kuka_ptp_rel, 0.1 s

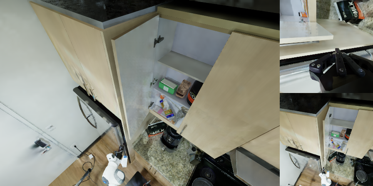R joints 27 -48 40 -124 -22 138 -35, 174 481 607, 85 39 -35, -33 -14 -94, 0. Camera -8 93 1827, 49 46 -74, 69 -73 0

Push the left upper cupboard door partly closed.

PTP_REL {A1 0.05, A2 -0.05, A3 -0.03, A4 -0.09, A5 0.01, A6 0.02, A7 0.06}
